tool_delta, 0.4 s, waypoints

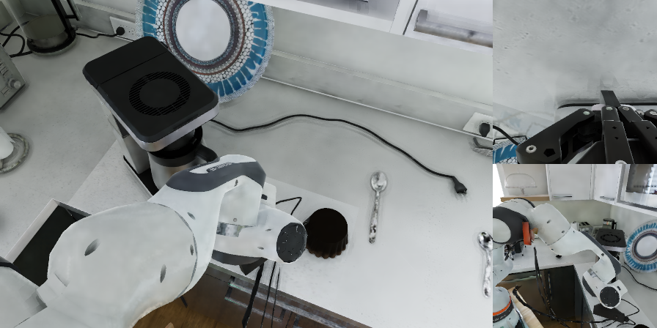R -68 826 432, -42 72 55, -80 -1 -60, 0. Camera 847, 0 82 57, 100 0 0

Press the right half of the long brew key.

R494504506499500499501
